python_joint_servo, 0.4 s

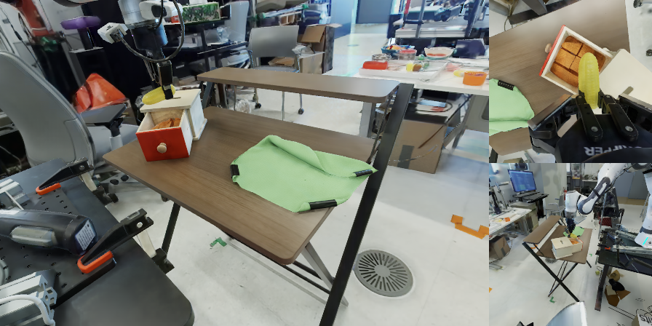R joints 8 32 11 -110 -13 143 38, 601 206 153, 3 0 -100, 18 98 0, 24. Camera 295 -458 342, 54 66 -52, 73 -68 -10
arm.servo_j([0.145, 0.553, 0.191, -1.919, -0.218, 2.494, 0.658])
arm.gripper.move(0.024)

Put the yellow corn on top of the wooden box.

arm.servo_j([0.149, 0.673, 0.244, -1.700, -0.236, 2.357, 0.440])
arm.gripper.move(0.001)
